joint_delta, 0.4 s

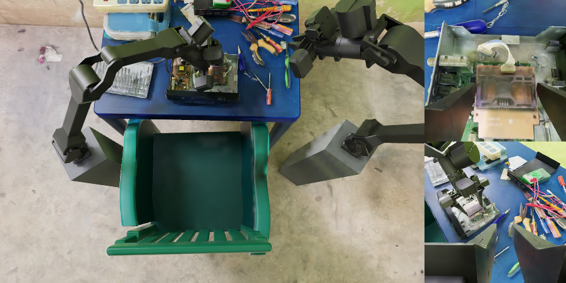R joints -1 70 74 -45 1 0, 228 -209 279, 50 57 -66, 75 -66 1, 17. L joints 4 133 104 -33 21 33, 272 -7 37, -3 -56 -82, -100 4 1, 62. Camera -176 10 897, 22 0 -98, -2 -100 -1

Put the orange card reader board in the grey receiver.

R500500500500500500501 L501495498497501501515
